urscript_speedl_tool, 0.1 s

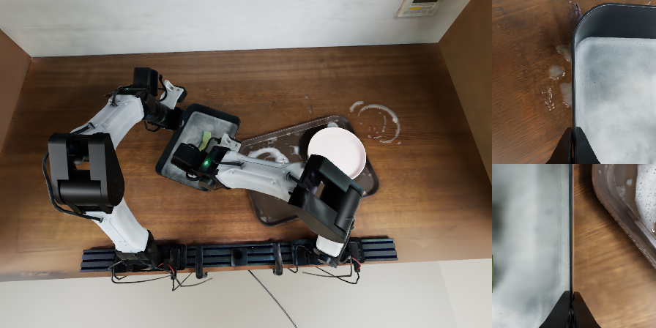R -82 765 283, -1 91 42, 92 18 -35, 2. L -215 767 440, 29 91 28, 92 -19 -35, 3. Camera 843, -1 93 36, 100 1 0

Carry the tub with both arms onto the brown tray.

speedl(in_tool([0.036, 0.144, -0.019, 0.13, -0.07, -0.29]), a=5) # right
rq_move(255) # right
speedl(in_tool([-0.040, 0.121, -0.002, 0.09, 0.07, -0.32]), a=5) # left
rq_move(255) # left
